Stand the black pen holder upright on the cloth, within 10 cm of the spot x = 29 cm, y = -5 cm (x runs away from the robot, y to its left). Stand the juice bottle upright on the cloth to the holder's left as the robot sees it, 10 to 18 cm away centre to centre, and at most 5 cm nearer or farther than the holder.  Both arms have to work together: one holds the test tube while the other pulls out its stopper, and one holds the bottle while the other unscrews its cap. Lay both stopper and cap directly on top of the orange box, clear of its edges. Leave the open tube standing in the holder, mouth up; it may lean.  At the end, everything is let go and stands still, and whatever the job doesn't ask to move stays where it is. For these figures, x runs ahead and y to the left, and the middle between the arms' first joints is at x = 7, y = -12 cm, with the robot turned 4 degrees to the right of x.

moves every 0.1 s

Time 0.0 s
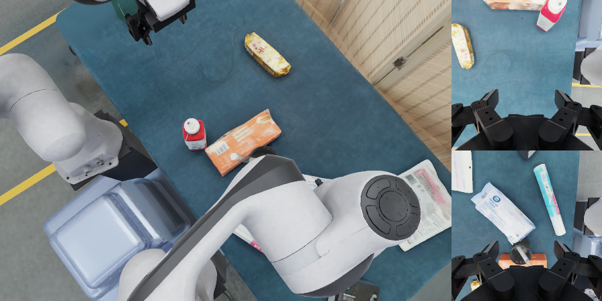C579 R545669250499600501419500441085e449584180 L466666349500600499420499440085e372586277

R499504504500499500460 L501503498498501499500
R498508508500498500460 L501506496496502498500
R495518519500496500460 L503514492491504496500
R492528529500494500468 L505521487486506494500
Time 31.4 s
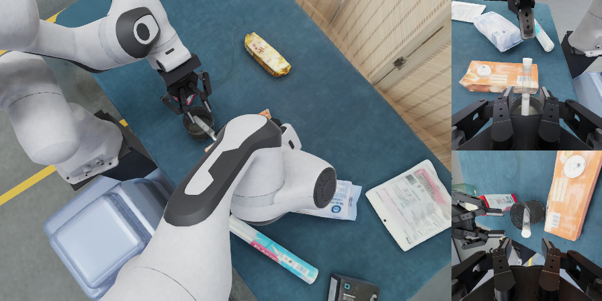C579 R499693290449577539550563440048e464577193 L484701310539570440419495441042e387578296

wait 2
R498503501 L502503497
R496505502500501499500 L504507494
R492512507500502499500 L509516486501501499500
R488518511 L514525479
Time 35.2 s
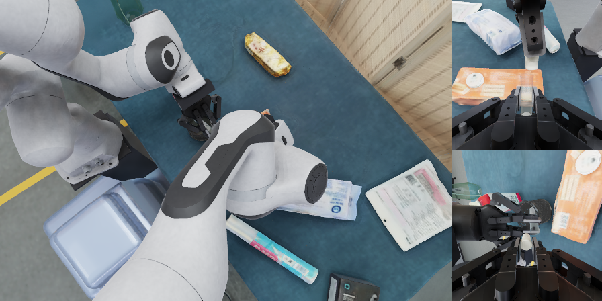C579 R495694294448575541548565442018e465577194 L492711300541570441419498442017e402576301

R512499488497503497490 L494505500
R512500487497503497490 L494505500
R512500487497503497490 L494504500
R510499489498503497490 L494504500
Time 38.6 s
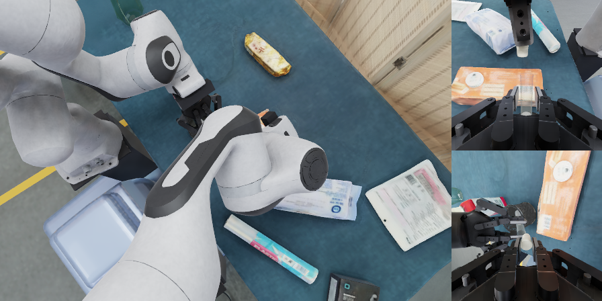C579 R501695292460587529555549432018e464577195 L492712300540570441419497441032e403576302

R524520517477501483490 L495503500500500501524
R528533517476502483490 L497499500500500500512
R531543518475502483490 L499496501
R530549517478502486490 L497491503
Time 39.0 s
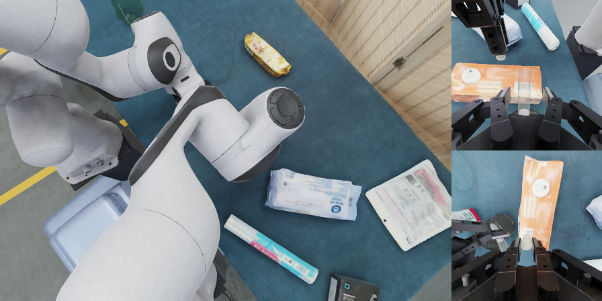C579 R508703296481598506563517424018e470577206 L491713300539570441419496441050e404576302

R526551517481503489490 L495487506
R519546513487503494490 L490478513
R514541508492503498490 L485469520
R510531503496503500490 L481460524
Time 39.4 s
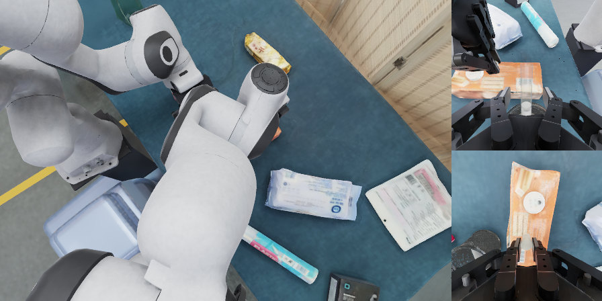C579 R512717300489599492564501423018e484579220 L489711305538571441418497443050e401576302

R508523499498503500490 L479455525
R507513497 L480459519
R507507495 L482467513
R507503495 L485478505
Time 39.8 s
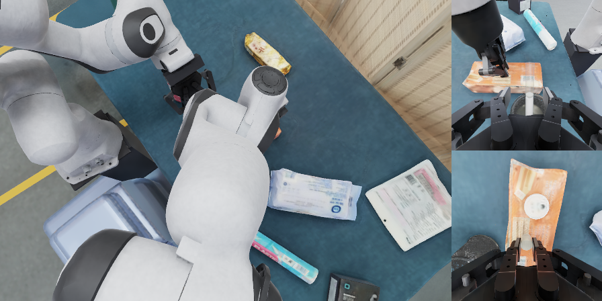C579 R512722301489599492564501423018e490580224 L486702312540570441419498442050e390577298

R508501495 L488486500
R507500495 L490492497
R507500494 L492493497
R507500494 L492493498
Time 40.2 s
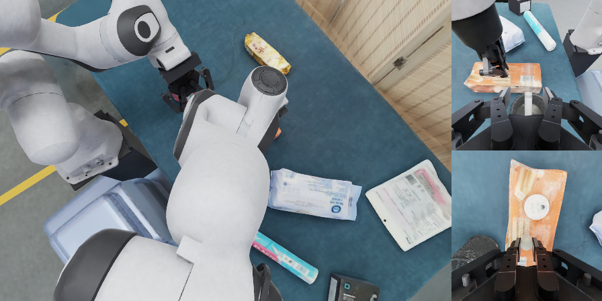C579 R512722301489599492563501423018e490580224 L485701312541570441419498442050e387578296

R507500494 L493493498
R506500495499502500530 L494493499
R504500496499501500530 L496494499
R501500497499500500530 L497496499
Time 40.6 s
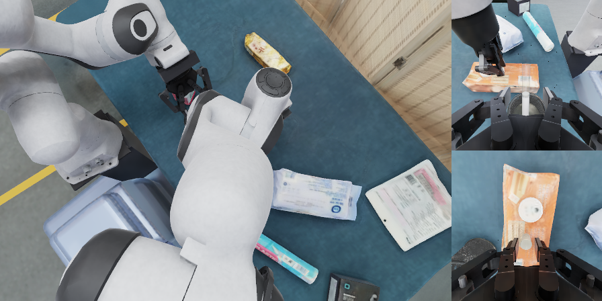C579 R514722300490599492562500421032e490580224 L483699312540570441419497441050e385578295

R498500498499500500521 L498499499
R497495498499500500510
R498490498 L500502500e506499496
R499476498 L501502500e508499497
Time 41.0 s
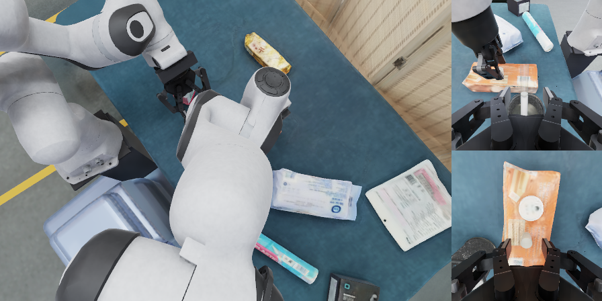C579 R514722300489599491562500422048e489580223 L483699311540570441419497442050e384579293

R501462499 L502502501
R501447499 L503501501
R499437500 L504500500
R497443499 L504500500
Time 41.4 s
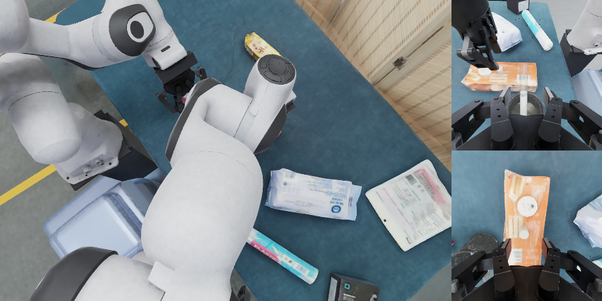C579 R515711300491599489561497421048e484578219 L482699311540571441419497442050e384579292

R495452499503499501500 L504500500
R494469499503499502500 L504500500
R493483499503498503500 L503501500
R492491500503498504500 L503501501
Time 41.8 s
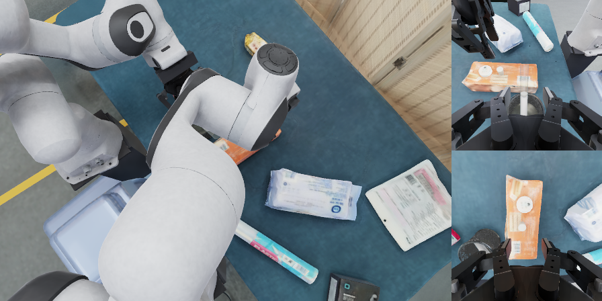C579 R516702300493599489561496421048e477577214 L483699311540570441419497441050e384579292

R492495501503498504500 L502501501
R492495501502499504500 L502501501
R493495500502499504500 L501502501
R494495500502499503500 L501502501
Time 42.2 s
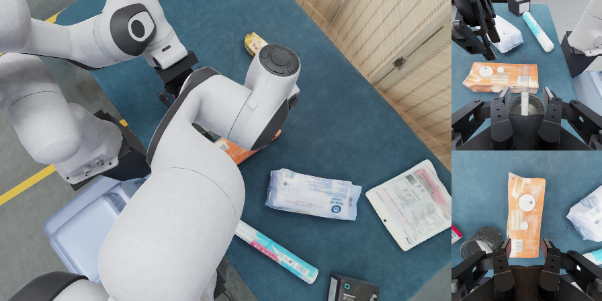C579 R514702300490599490562498421048e477577214 L483699311540570441419497441050e385578293

R496495500
R498495499
R499497499
R499499498
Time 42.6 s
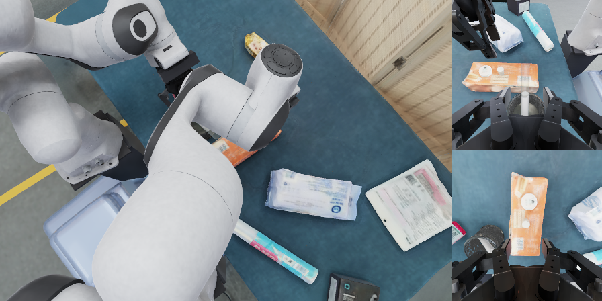C579 R514700300489599491562500422048e476577213 L483699311540570441419497442050e386578293

hold
R499502498
R499502499
hold
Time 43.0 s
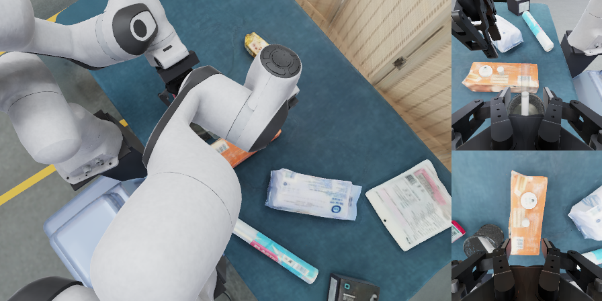C579 R514701300489599491562500422048e476577213 L483699311540570441419497442050e386578293

hold
hold
hold
hold
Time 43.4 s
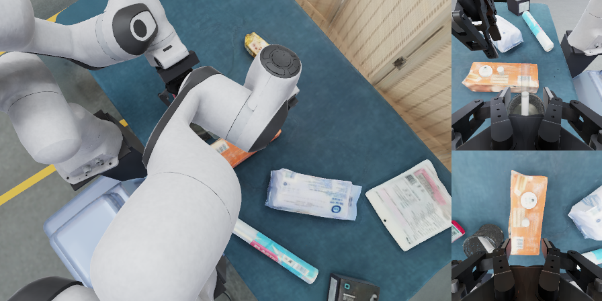C579 R514701299489599491562500422048e476577213 L483699311540570441419497442050e386578293

hold
hold
hold
hold
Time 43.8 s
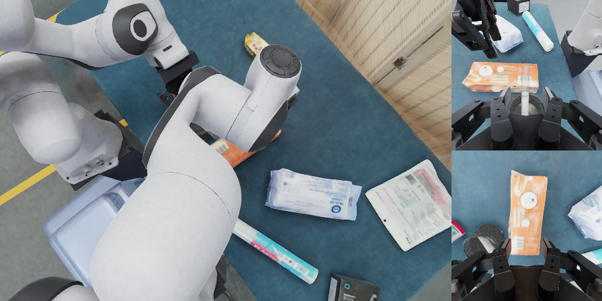C579 R514701300489599491562500422048e476577213 L483699311540570441419497442050e386578293

hold
hold
hold
hold
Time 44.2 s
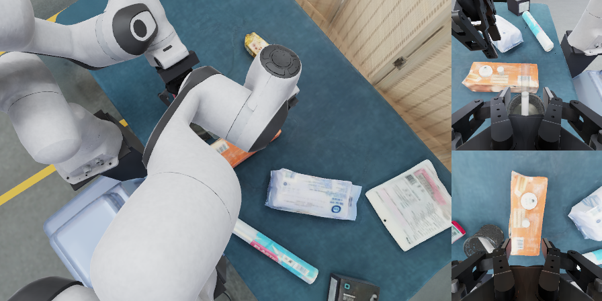C579 R514701300489599491562500422048e476577213 L483699311540570441419497442050e386578293

done
